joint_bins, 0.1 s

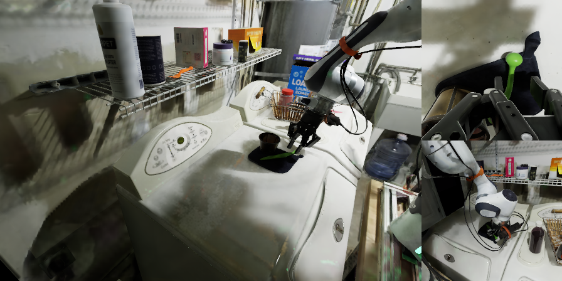R joints -19 2 -4 -149 45 145 -125, 415 -112 45, 18 36 -92, -90 44 0, 35. Camera 287 661 505, 49 -69 -53, -80 -59 3

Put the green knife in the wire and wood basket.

128 130 129 128 130 129 126 106
